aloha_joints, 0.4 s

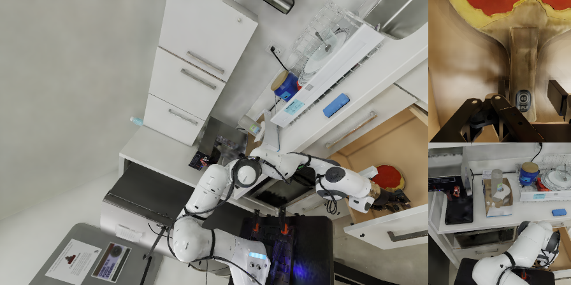R joints -25 92 -7 -84 63 173 75, 355 -317 -365, 1 0 -100, 27 -96 0, 52. Camera -15 -772 544, 50 85 -15, 30 -34 -89
[-0.445, 1.612, -0.130, -1.465, 1.103, 3.021, 1.315, 0.59]

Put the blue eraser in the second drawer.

[-0.439, 1.600, -0.132, -1.483, 1.104, 3.018, 1.315, 0.60]
